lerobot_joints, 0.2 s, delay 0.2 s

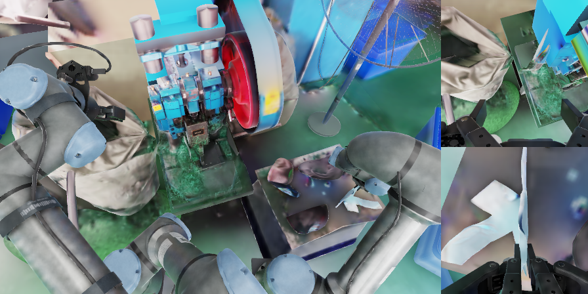R joints -123 -133 -107 -30 90 -165, 419 -663 -77, 0 0 -100, 76 65 0, 9. L joints -44 -53 -112 -85 69 41, 370 288 463, 48 -2 -88, 0 -100 3, 88. Camera -96 -47 1053, 54 1 -84, 2 -100 0
{"right_j1.pos": -123.4, "right_j2.pos": -133.1, "right_j3.pos": -107.2, "right_j4.pos": -29.8, "right_j5.pos": 90.0, "right_j6.pos": -164.8, "right_grip.pos": 11, "left_j1.pos": -44.1, "left_j2.pos": -53.0, "left_j3.pos": -111.6, "left_j4.pos": -85.4, "left_j5.pos": 69.2, "left_j6.pos": 40.9, "left_grip.pos": 100}

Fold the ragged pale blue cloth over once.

{"right_j1.pos": -125.4, "right_j2.pos": -133.7, "right_j3.pos": -107.7, "right_j4.pos": -28.6, "right_j5.pos": 90.0, "right_j6.pos": -169.5, "right_grip.pos": 0, "left_j1.pos": -44.1, "left_j2.pos": -53.0, "left_j3.pos": -111.6, "left_j4.pos": -85.4, "left_j5.pos": 69.2, "left_j6.pos": 40.9, "left_grip.pos": 100}
